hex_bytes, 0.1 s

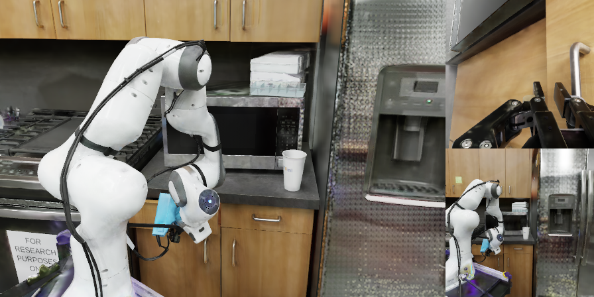R -187 725 1138, -44 66 62, 10 -65 76, 20. Camera 608, 0 35 94, 100 0 0

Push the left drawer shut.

7EA82A8267FB8007F6C7C
